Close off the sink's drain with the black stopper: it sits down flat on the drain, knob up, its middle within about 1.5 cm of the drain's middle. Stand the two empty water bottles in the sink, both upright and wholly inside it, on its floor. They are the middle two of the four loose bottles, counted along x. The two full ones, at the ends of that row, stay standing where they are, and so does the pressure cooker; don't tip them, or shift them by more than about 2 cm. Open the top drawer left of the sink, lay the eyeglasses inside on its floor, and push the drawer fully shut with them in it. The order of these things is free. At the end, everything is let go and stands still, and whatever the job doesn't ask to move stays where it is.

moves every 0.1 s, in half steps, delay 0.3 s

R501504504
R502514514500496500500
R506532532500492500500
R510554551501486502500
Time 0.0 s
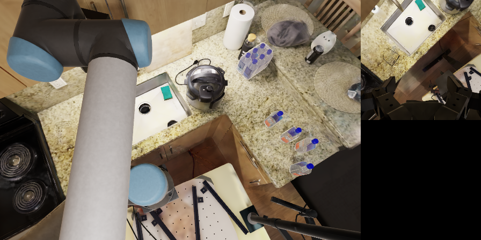C570 R443636334500600502596500471085

R516580570501482502500
R522606588501476502500
R528632600499472504500
R536656606501466504500
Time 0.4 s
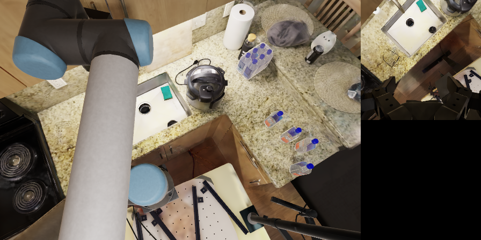C570 R444640339500600503597501474085

R542678606501462504500
R549696600501458504500
R554710590501454504500
R557722574503452503500
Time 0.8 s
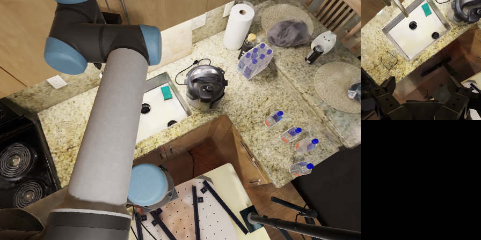C570 R447655352498600504599502487085

R558730557504450505500
R558734538506448504500
R557732515506448504500
R555726495506446504500
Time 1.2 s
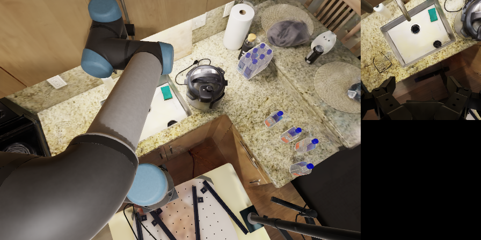C570 R453676362497600505600503503085

R551714475507448502500
R543700459507448502500
R537684444507450502500
R529664432507450502500
